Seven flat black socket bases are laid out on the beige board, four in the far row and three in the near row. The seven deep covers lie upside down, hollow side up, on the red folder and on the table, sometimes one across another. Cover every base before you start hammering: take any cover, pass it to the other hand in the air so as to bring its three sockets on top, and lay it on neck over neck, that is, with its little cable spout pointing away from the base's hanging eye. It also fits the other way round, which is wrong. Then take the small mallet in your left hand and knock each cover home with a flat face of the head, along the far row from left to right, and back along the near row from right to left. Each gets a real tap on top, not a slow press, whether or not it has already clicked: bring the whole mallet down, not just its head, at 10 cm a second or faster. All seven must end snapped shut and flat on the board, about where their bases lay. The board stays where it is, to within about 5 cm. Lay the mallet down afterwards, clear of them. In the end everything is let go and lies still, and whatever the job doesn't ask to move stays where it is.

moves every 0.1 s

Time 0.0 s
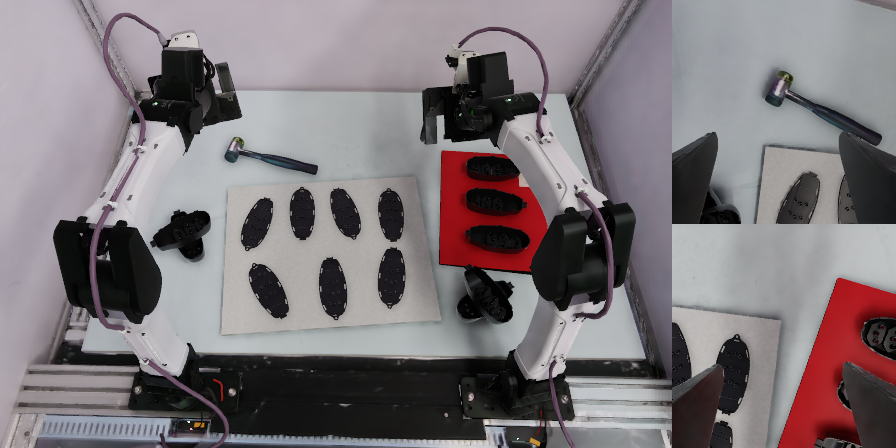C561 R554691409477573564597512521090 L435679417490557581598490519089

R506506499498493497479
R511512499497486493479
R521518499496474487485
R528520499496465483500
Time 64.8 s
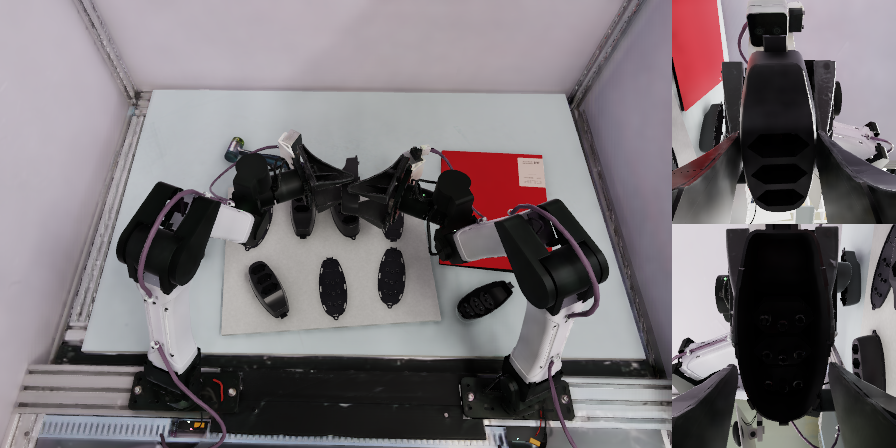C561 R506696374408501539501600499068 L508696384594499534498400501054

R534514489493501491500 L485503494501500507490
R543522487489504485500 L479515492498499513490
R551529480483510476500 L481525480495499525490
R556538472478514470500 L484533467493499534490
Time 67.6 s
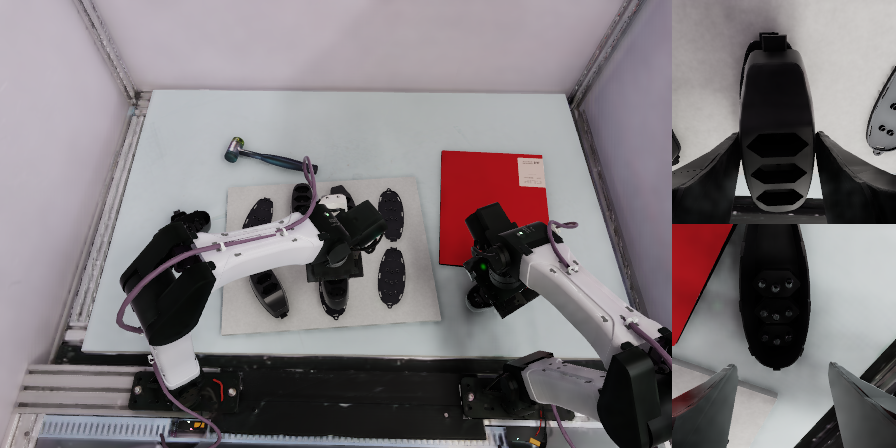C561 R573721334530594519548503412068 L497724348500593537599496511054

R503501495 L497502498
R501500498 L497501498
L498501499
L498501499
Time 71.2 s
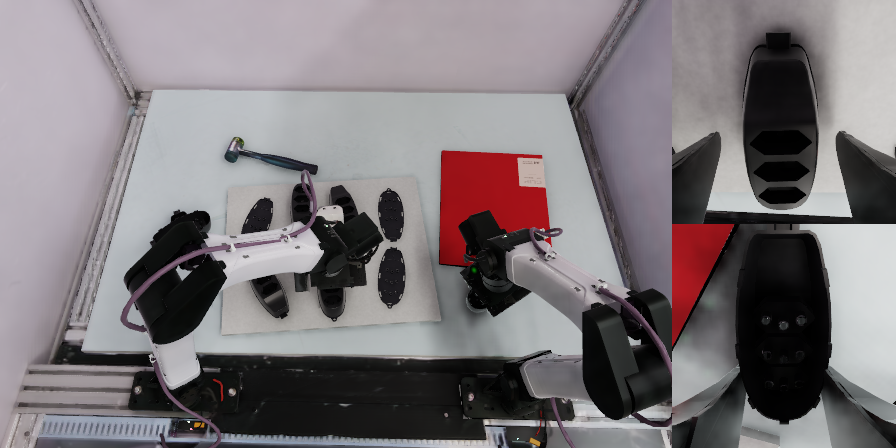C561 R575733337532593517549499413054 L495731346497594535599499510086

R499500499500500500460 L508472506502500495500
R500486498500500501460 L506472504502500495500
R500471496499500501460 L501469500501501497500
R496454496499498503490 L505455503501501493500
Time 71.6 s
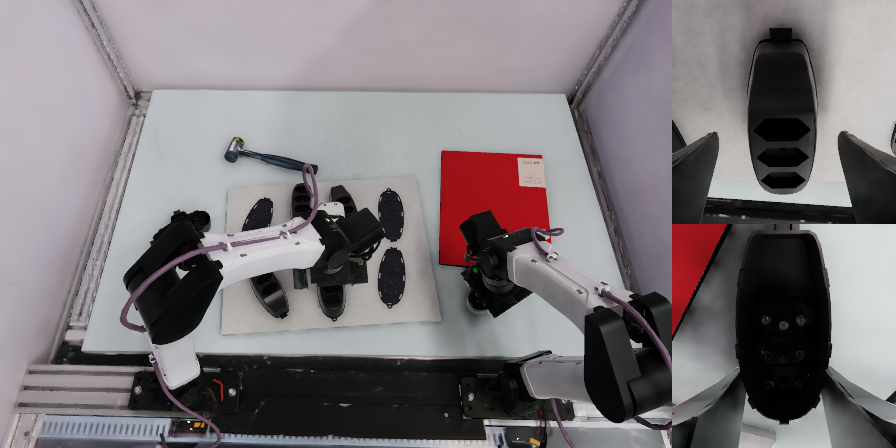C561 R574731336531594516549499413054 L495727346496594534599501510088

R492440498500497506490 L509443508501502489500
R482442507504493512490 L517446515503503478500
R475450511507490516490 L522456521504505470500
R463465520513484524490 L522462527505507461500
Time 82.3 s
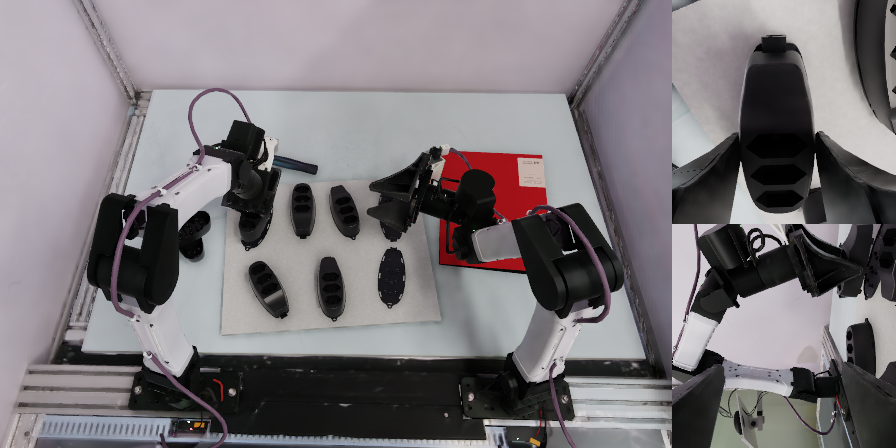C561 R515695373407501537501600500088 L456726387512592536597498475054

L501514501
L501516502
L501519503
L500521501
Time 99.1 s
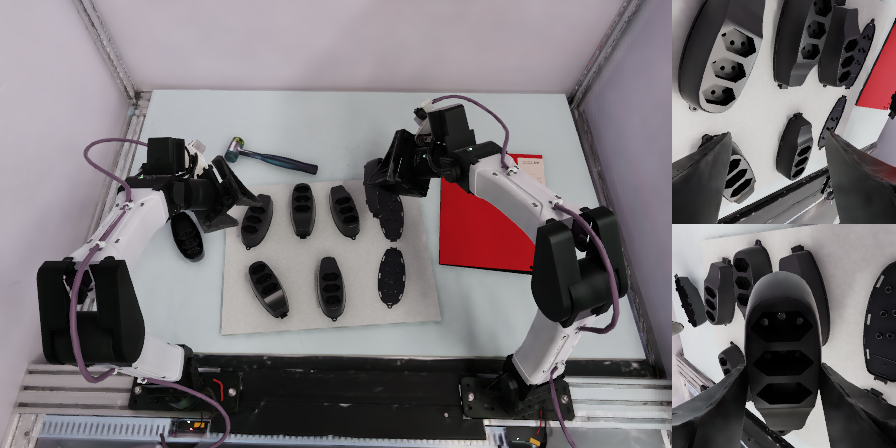C561 R522704386442571541578562503053 L451710376546576546574439528068

R542539494493501441490 L401530485481487554500
R538535497495502445490 L408526491485487550500
R535531499496502450490 L413523497488487546500
R528532500497502461490 L432527497491489535500
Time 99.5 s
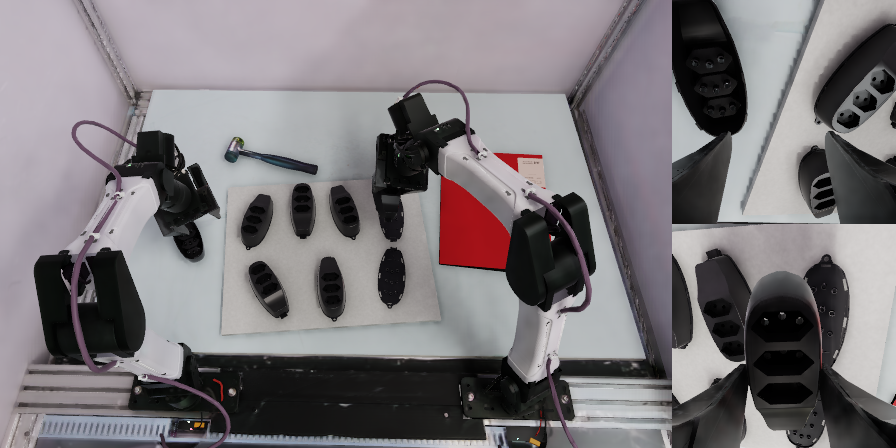C561 R527710388479589540598521504053 L427717374502592538589481541068

R522534501498502470490 L448530497493491526500
R518539499498502481490 L468522498496494515500
R513541498498502488490 L481517498497496508500
R511533496497501493490 L489510499498496504500
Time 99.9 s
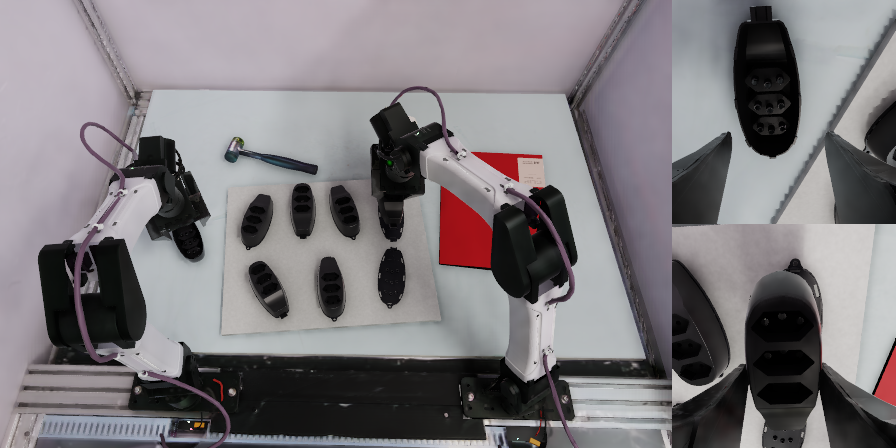C561 R529717388494591540600505504053 L419722373488593535590495544068

R510526495496501494490 L491507500499497502500
R508519496496501495490 L492507499498497502500
R507515496497501495490 L493507498498497501500
R507515496497501495490 L493507498498497501500
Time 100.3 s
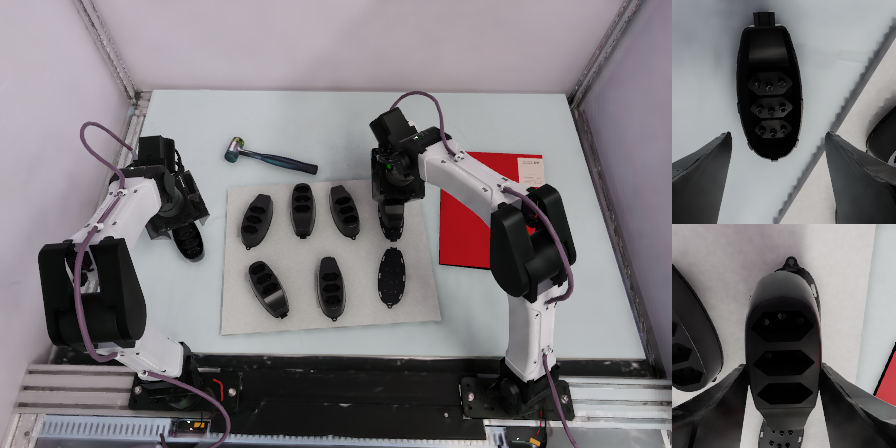C561 R530719388495592540600504504053 L418722373487593535589496545068

R507515496497501496490 L494507498498497501500
R507515496497501496490 L496505499
R507515496497501496490 L499503499
R507515496497501496490
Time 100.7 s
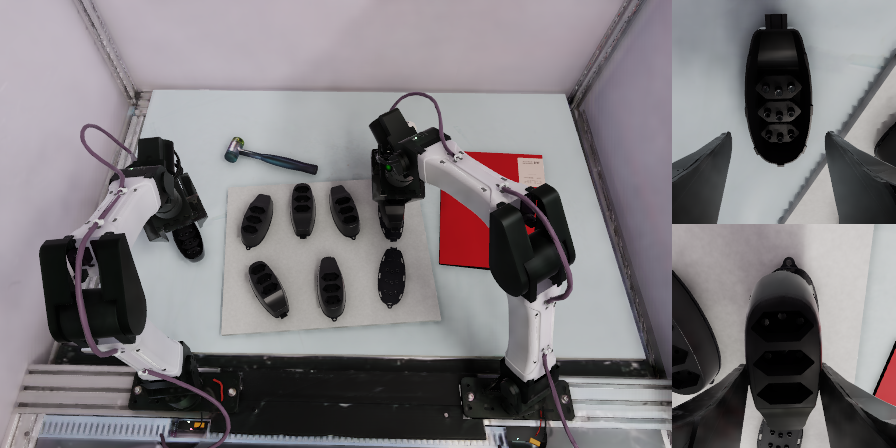C561 R530720388496592539600503504053 L417723373485593534589498546068

R506512496497501497490
R504507497
R502501499
R501498500
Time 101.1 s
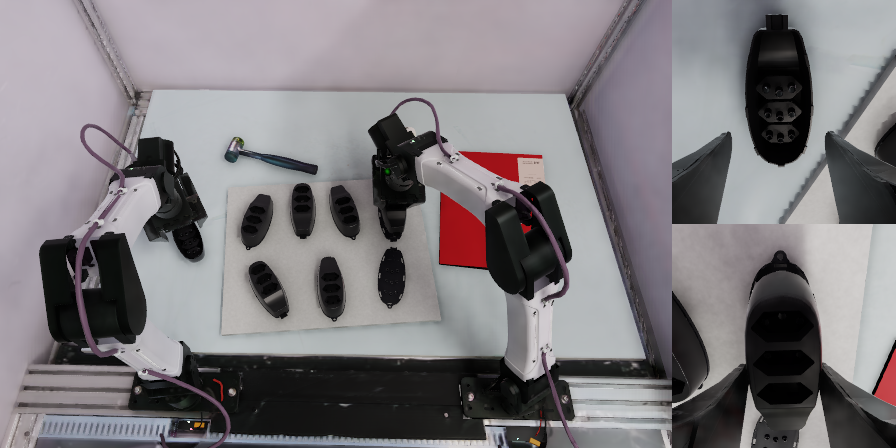C561 R531723387498593537600500503053 L417723373485593534589498546068

R501498500
R501498500
R500498500
R500498500
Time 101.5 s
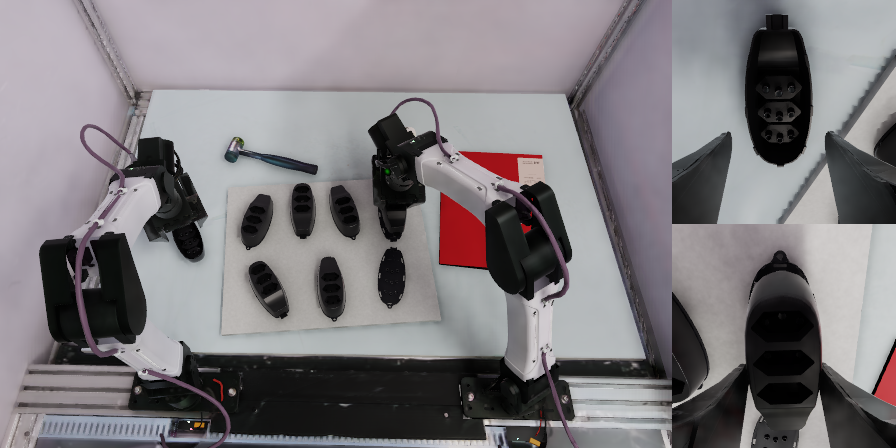C561 R531723387498593537600500503053 L417723373485593534588497547068

R500498500
hold
R499498499
R499498499
R497497503501502501490 L505497500503500500500
R495496507502505502490 L510494499505499500500
R496504504501504501490 L511499496506499500500
R498512501500504500490 L510501496507499501500
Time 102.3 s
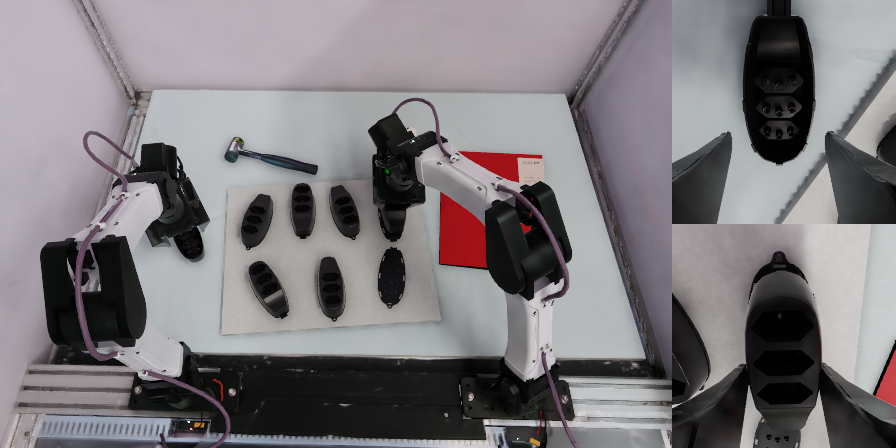C561 R531723387499593537600501501053 L418725371485593533588497548068

R498515502 L508511498505500501500
R498517502 L505521499502501501500
R498520503500501500490 L503522502
R497520503 L501522504
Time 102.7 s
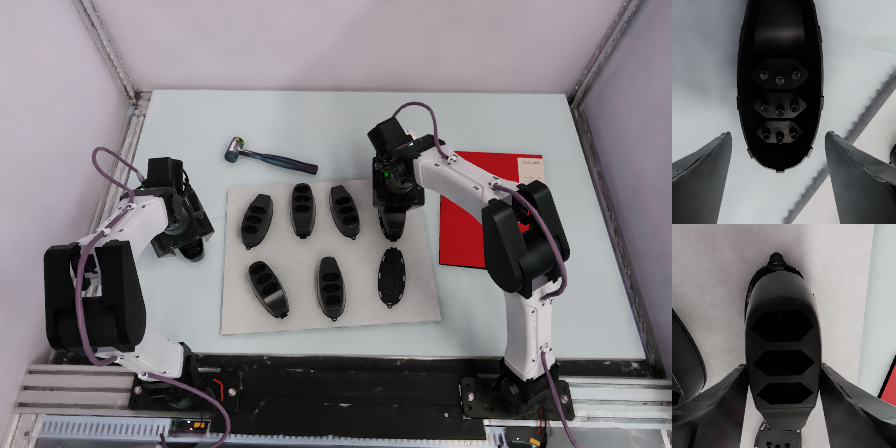C561 R531726387500593537600500500053 L420731368485593534587497549068

R498520503500500500490 L500516504
R498519502 L499510503501501502500
R498515501 L499504504
R499513501 L500501504
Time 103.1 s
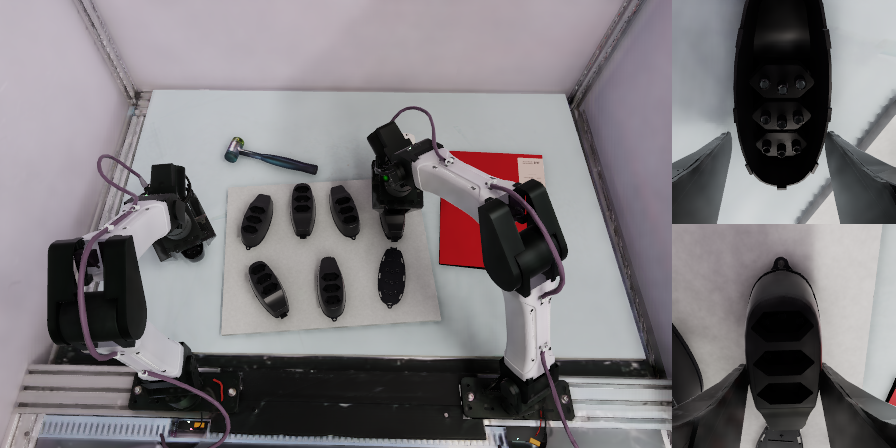C561 R531729387499593537600500500053 L419734368484593534587497549068

R499512500 L500501503
R499511501 L501501502
R499509501 L501501502
R498508501 L501501502
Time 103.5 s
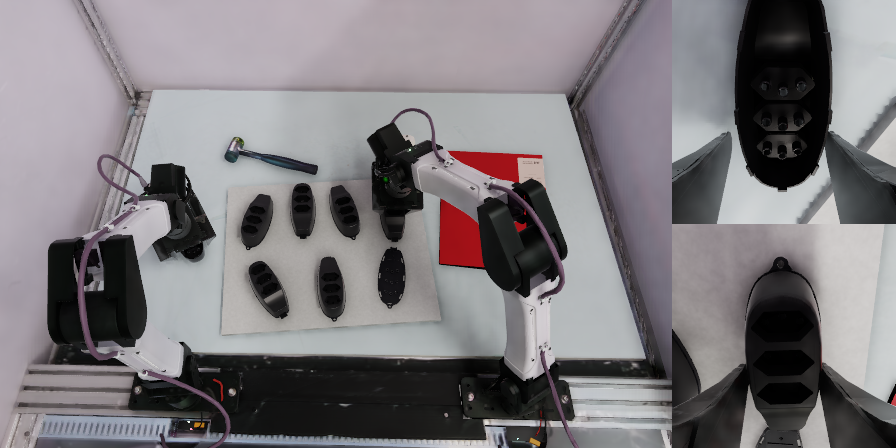C561 R531729387499593537600500500053 L419735368484592534587497549068

R498508501 L501501501
R499507501 L501500502
R498507501 L501499502
R499507501
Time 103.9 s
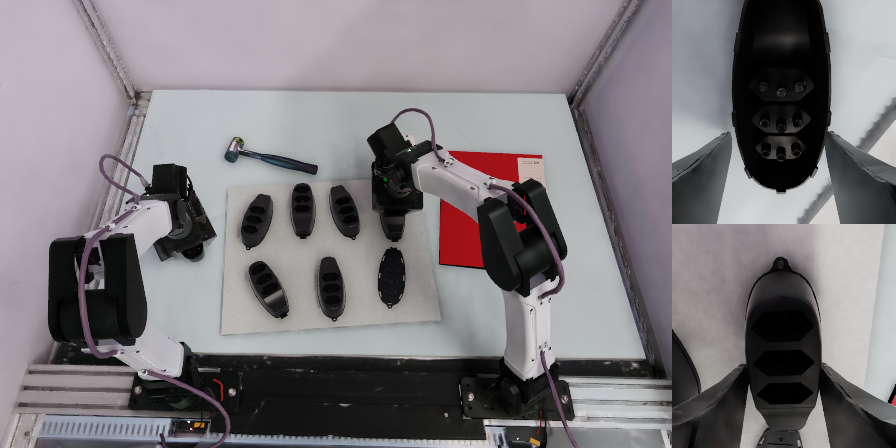C561 R531730387500593537600500500053 L419735368483592534587498548068

R499507501
R499507501
R499507501
R499507501
R499507500
R499486499499500499536 L500499501501501500460
R500466498500500499536 L500499501501501500460
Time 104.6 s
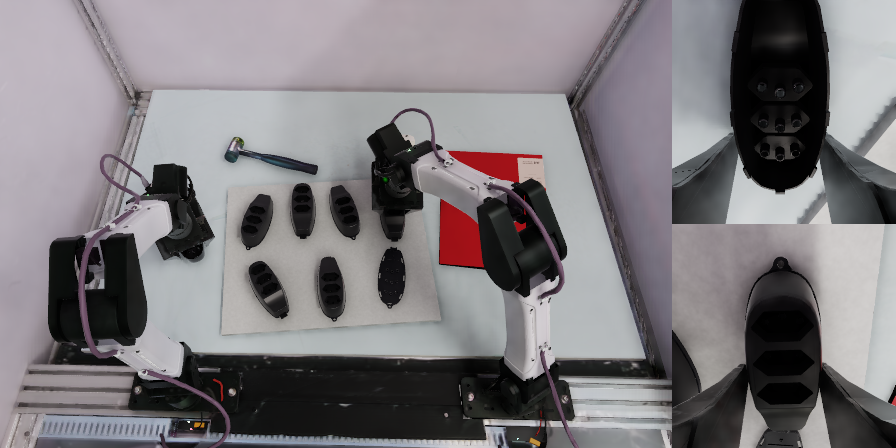C561 R531730387500593537600500500069 L419735368483592535588498548056

R499467500500500500534 L500499501501500500460
R498468502502500501500 L500500500500500500460
R501470498501500501500 L501484498500500499460
R503467492498500500500 L502468496500500499460
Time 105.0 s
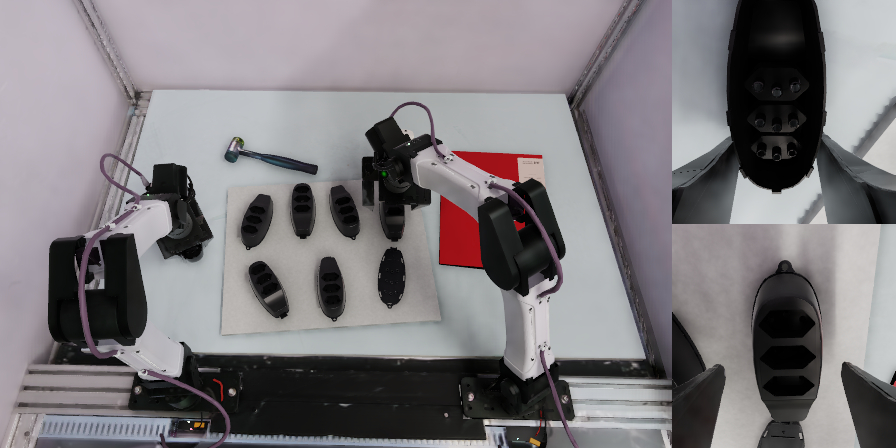C561 R531727388500593537600500501087 L419734368483593534588498548054

R501455494498500505500 L509451494499501495490
R498443497498501510500 L517437494500502490490
R489447499500500520500 L532438498503505482490
R482452499502499528500 L545447499505507474490
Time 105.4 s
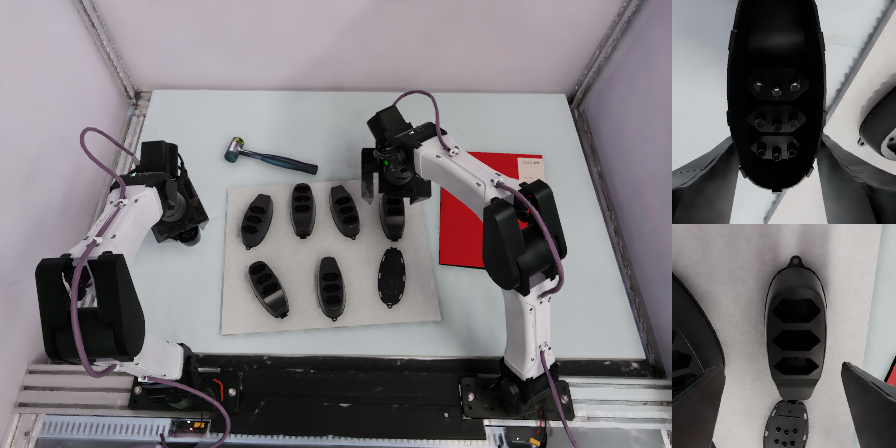C561 R529720388493594535600507501087 L423718371490592538589491545054

R476452496503499538500 L563463500507510464490
R469449495504498546500 L576472503510511456490
R464444495505497553500 L586467508513513449490
R461438497506497558500 L591460511516514445490
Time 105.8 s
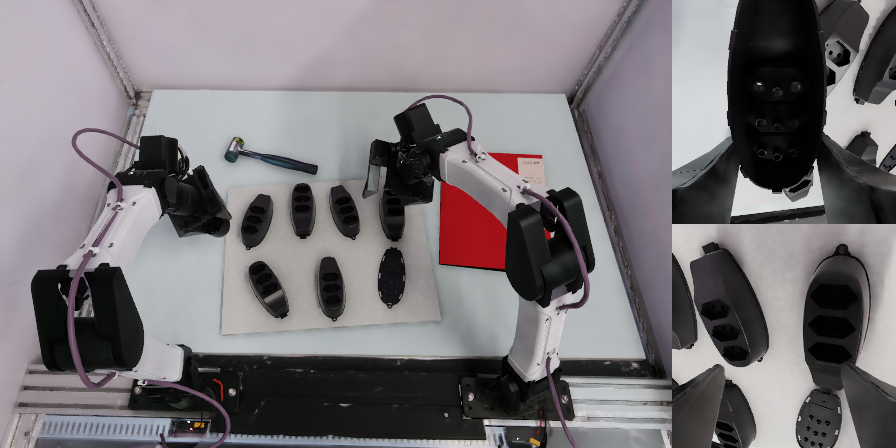C561 R524715386462586535591541499087 L441712373526586544583457534054

R461434497507496561500 L592458513516514443490
R462429497508496562500 L592457515516514442490
R464431496508495562500 L590451513517515443490
R467432495508495561500 L587445511518516444490
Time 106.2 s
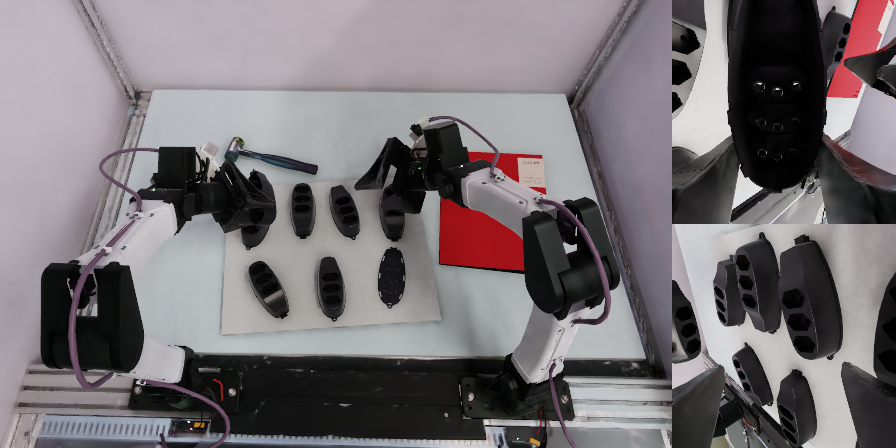C561 R516710385427557538560580495087 L467706376567557548555419519054

R469434491508494557500 L578446507517516448490
R471434487509493553500 L569447503517516451490
R476442488508494545500 L559453499515514456490
R482453488507494537500 L554458495513514460490
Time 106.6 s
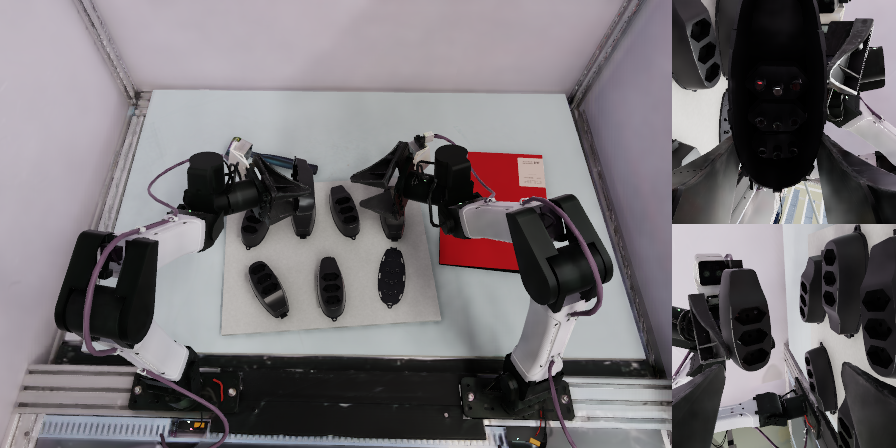C561 R510704383411520541520598495087 L487700379586523545522403507054

R490462490505495526500 L545464497511512468490
R496466494506496518500 L535468499510509475490
R499469496506497511500 L520474497508506484490
R500474496506497507500 L507477496506504490490
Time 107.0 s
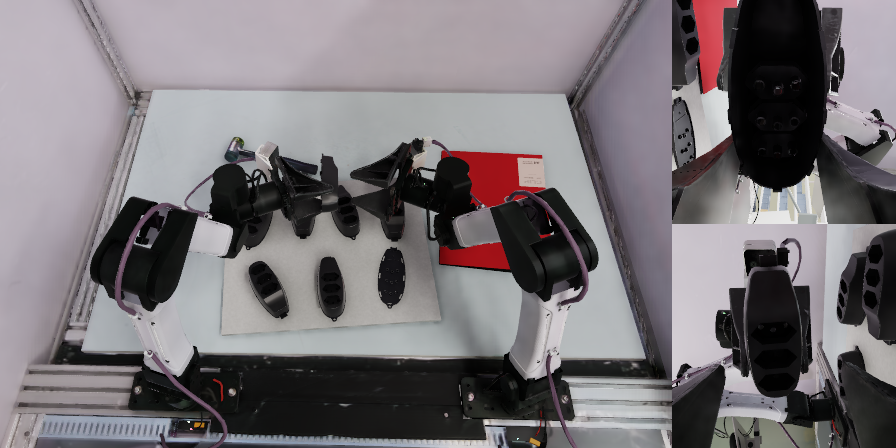C561 R508699383409504541503600497087 L498698379592504539502400503054

R500482495504497504500 L501479496505503494490
R500486495503497503500 L500486495503503496490
R500488495503497502500 L500490495502503497490
R500488495503497502500 L500491494502503498490
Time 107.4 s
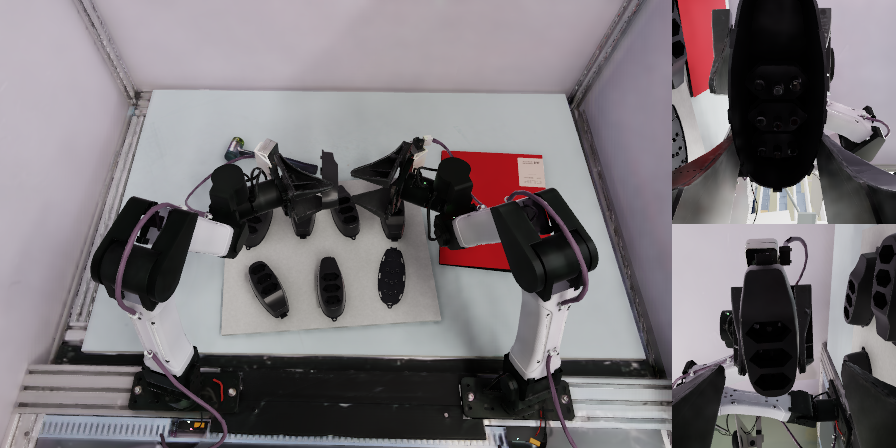C561 R508698382409502540502600499087 L498695379592501539500400502054

R500489496502497501500 L503493495502503498490
R500490497502498501500 L506494495502502498490
R500491498 L514495496502502498490
R500491499 L520497497
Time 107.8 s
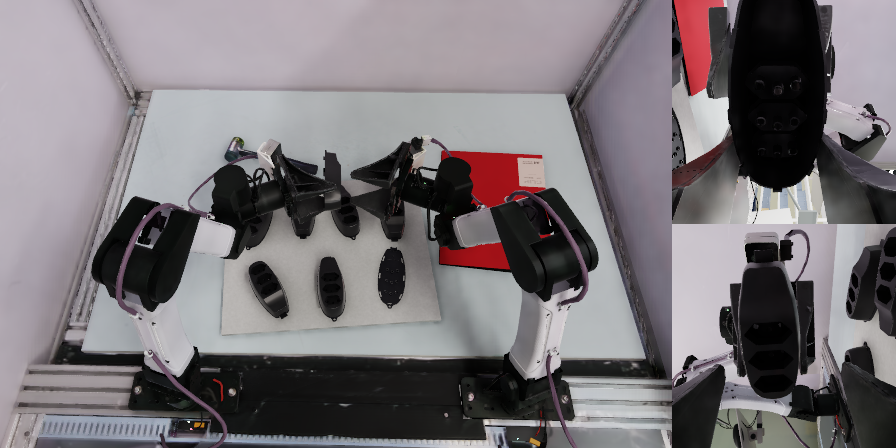C561 R507697381408501538501600499087 L500695378592500538500400501054

R500491500 L524499498
R500492500 L525498501
R500495501 L520494501502500497490
L515491501502501497490
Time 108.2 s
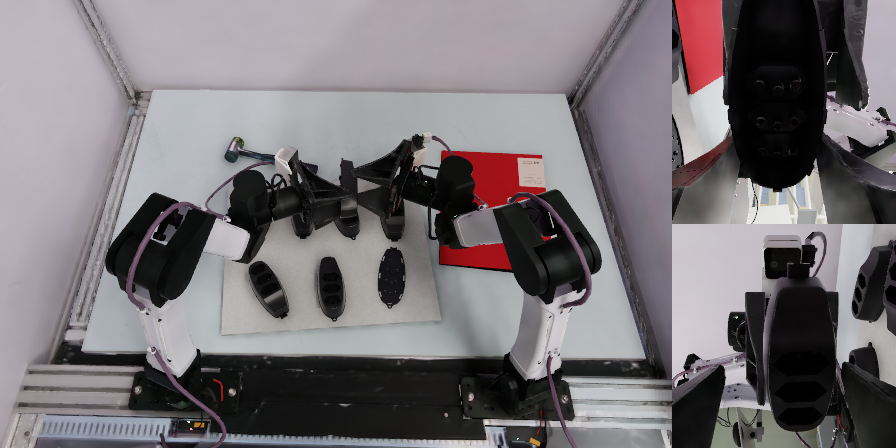C561 R507695381407500538500600501087 L507699376593502537501400503054

L508490502502501497490
L504489503503500497490
L502490503503500497490
L502491502502500497490
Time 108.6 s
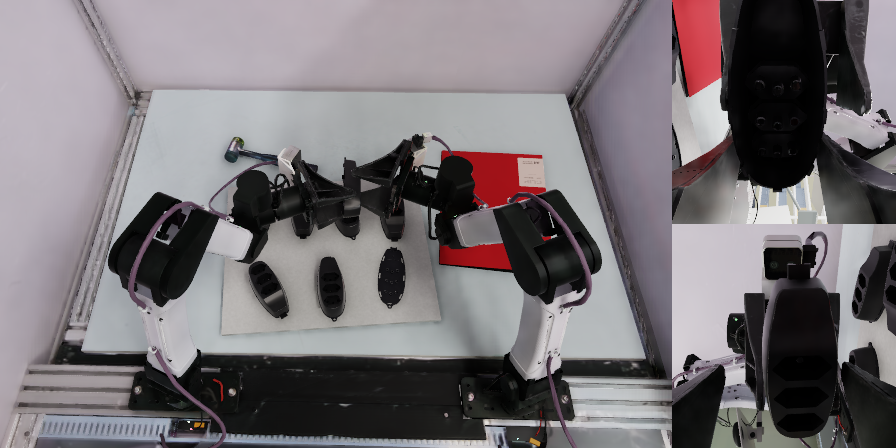C561 R507695381407500538500600501087 L508698376593502537501400503054

L502490501502501497490
L502490501502501497490
L501491501502501498490
L501493500
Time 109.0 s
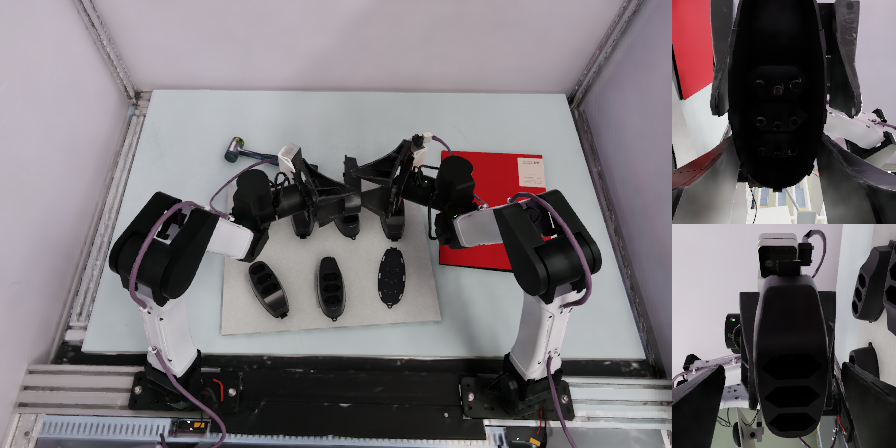C561 R507695381407500538500600501087 L509697377593499537499400501054

L501497499
L500499499
hold
hold
R499501500500500500460
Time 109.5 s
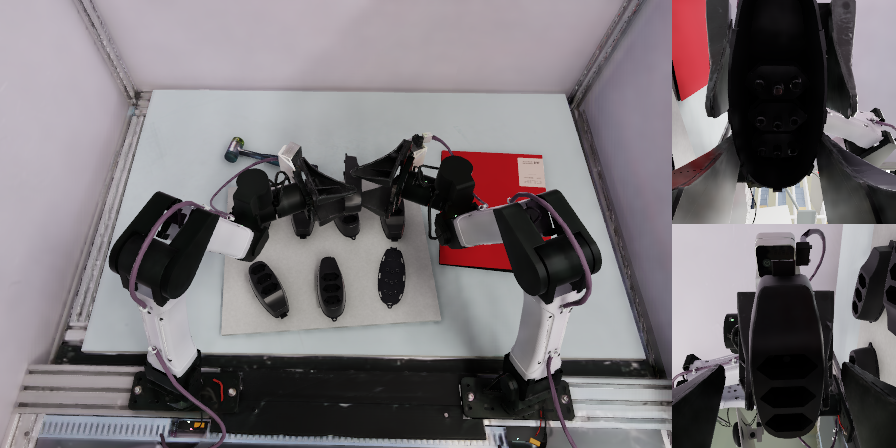C561 R507695381407500538500600501082 L509696377593499537498400501054

R500501500500500500460
R500501500500500500460
R500500500500500500460
R500500500500500500460
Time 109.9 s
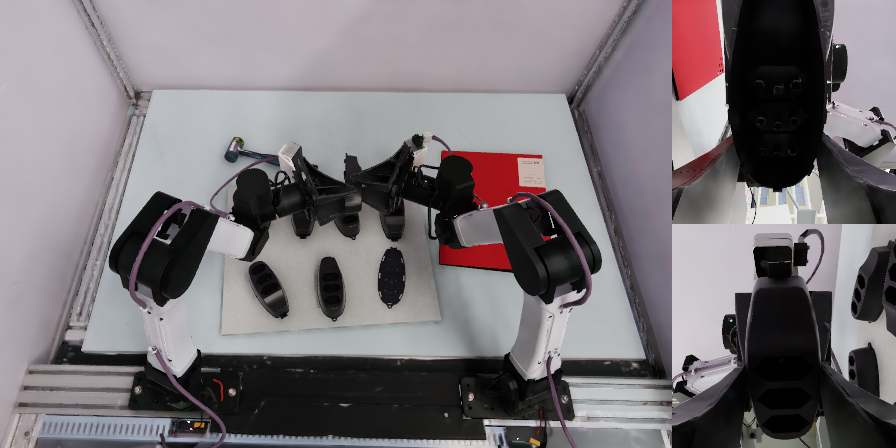C561 R507695381408500538501600501053 L509696377593498536498400501054

R500500500500500500460
hold
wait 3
L500501499500500500516
L500501499500500500516
